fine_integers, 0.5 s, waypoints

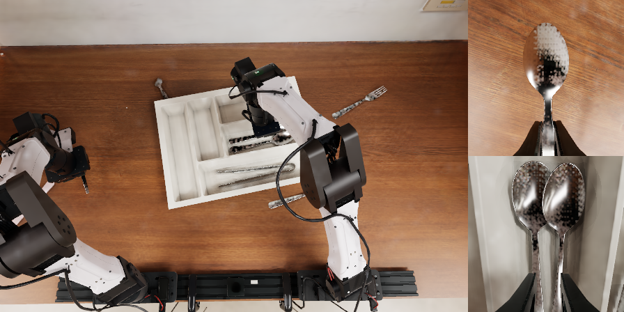R 405 -86 76, 4 -16 -99, -98 -21 -1, 18. L 299 423 54, 13 4 -99, 35 -94 1, 10. Camera 23 4 882, 35 0 -94, -1 -100 0
40456,-8607,7579,23576,-19103,2112,1840,29948,42253,5407,-30708,-5548,-2164,970

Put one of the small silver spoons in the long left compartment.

44832,-18000,13160,24595,-18153,3503,1928,34435,36002,13021,-30617,-4614,-3522,0
